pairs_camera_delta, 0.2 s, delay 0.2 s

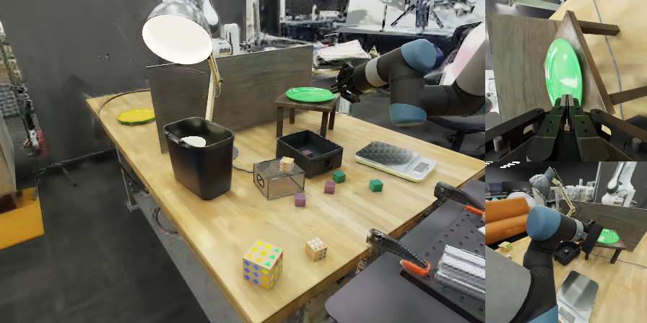R 301 -233 952, -40 5 92, 24 97 5, 1. Camera 466, -2 -87 -48

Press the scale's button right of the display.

position x=+1 y=-5 z=-7 rotation rx=+0.4 ry=+0.0 rz=-0.1 grip=-1
